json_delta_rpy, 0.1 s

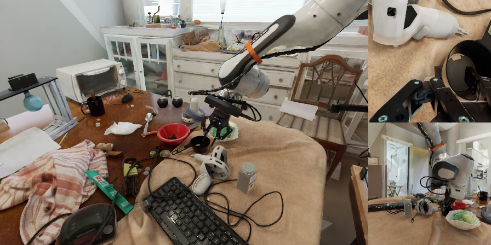R 633 -56 51, 20 47 -86, 98 -4 21, 38. Camera 386 536 533, 45 -73 -52, -86 -51 -3

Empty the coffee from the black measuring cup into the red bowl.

{"arm": {"position": {"x": -5.3, "y": -2.9, "z": 14.5}, "grip": 0.89}}
